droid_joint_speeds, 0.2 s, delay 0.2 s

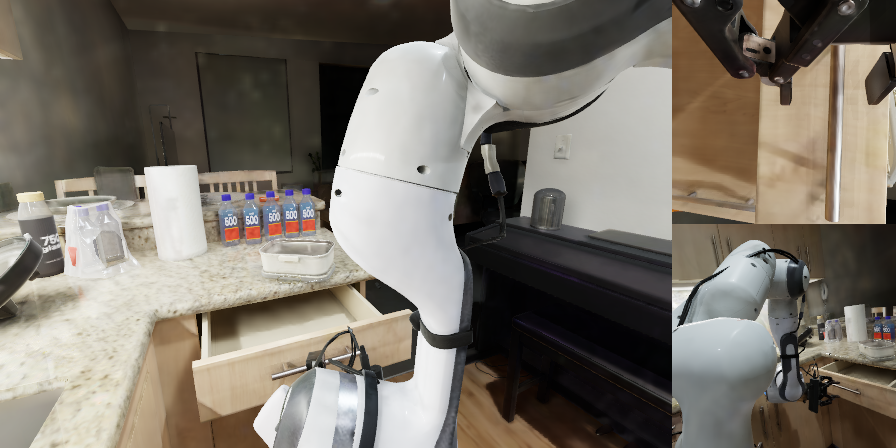R joints 23 48 14 -123 -121 99 71, 582 180 -90, 89 -41 -21, 24 2 97, 60. Camera 102 377 331, 87 -43 -24, -44 -90 -2

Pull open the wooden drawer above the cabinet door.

[0.06, -0.03, 0.02, -0.05, 0.07, -0.06, 0.02, 0.00]
